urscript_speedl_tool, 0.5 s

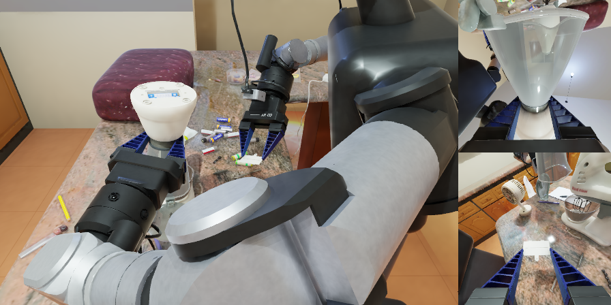R 59 482 658, -33 53 -79, -83 24 51, 56. L -115 324 502, 21 -7 97, -98 -7 21, 54. Camera 588, 0 59 81, 100 0 0

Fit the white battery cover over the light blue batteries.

speedl(in_tool([0.208, -0.005, -0.098, 0.18, -0.32, 0.71]), a=5) # right
rq_move(130) # right
speedl(in_tool([0.000, 0.000, 0.000, 0.00, 0.00, 0.00]), a=5) # left
rq_move(223) # left
